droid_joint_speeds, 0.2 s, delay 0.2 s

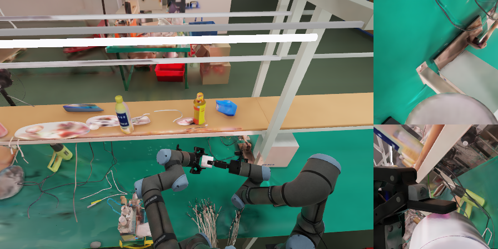R joints -48 -107 -130 57 120 50, 421 70 353, 31 95 0, 61 -20 -77, 60. L joints -72 -66 -122 -74 40 -45, 427 91 353, 33 -70 -63, 73 -23 64, 74. Camera -226 238 1286, 71 -5 -70, -7 -100 0

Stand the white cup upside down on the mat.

[-0.24, 0.29, -0.18, -0.53, 0.27, -0.28, 0.76, 0.61, 0.12, 0.41, -1.09, 0.31, 1.23, 0.00]
